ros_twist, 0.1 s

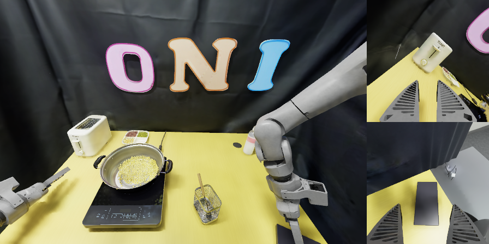R 125 -401 90, -23 -44 -87, -89 46 0, 119. L 380 562 67, 96 -13 -25, 7 -75 66, 45. Base. Camera -119 27 654, 86 -4 -50, -3 -100 4

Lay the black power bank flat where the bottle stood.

right_twist: {linear: {x: -0.005, y: -0.027, z: -0.049}, angular: {x: 0.03, y: -0.04, z: -0.02}}
right_gripper: {position: 0.120}
left_twist: {linear: {x: 0.000, y: 0.000, z: 0.000}, angular: {x: 0.00, y: 0.00, z: 0.00}}
left_gripper: {position: 0.045}
cmd_vel: {linear: {x: 0.000, y: 0.000}, angular: {z: 0.00}}
